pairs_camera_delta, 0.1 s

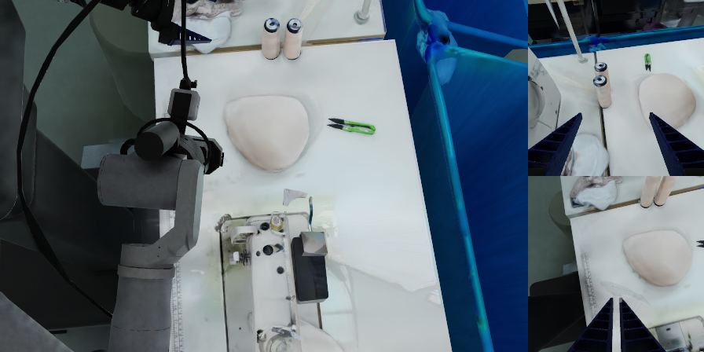R -120 -57 931, 5 -30 95, 99 12 -2, 10. L -105 -302 1009, 88 21 43, -9 96 -28, 88. Camera 1057, 0 -28 -96

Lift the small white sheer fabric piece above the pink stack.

R: position x=+33 y=-7 z=-25 rotation rx=+2.0 ry=+0.5 rz=-1.7 grip=-10 | L: position x=+0 y=+0 z=+0 grip=+1
